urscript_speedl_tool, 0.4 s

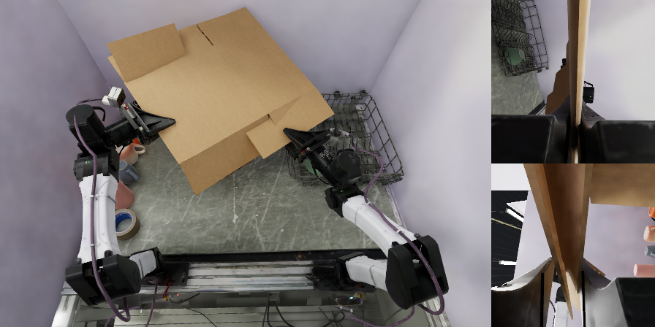R 120 608 504, -59 -22 78, -18 97 13, 28. L -200 534 485, 76 2 64, 18 -96 -19, 3. Camera 956, 0 83 55, 100 0 0

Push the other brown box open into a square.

speedl(in_tool([-0.001, 0.009, 0.001, -0.03, 0.00, 0.00]), a=5) # right
rq_move(255) # right
speedl(in_tool([0.003, 0.003, 0.000, 0.00, 0.03, 0.04]), a=5) # left
rq_move(255) # left
